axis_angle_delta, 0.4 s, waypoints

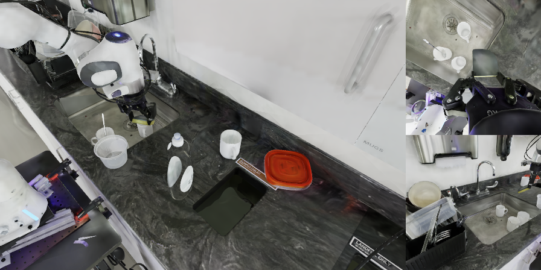R 468 -77 263, 7 6 -100, 50 -87 -2, 63. Camera 102 -749 924, 51 49 -71, 70 -72 1

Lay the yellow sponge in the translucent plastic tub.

position: -15.3 -0.9 7.0; rotation: -0.57 0.78 0.26 25.6; gripper: 2.2
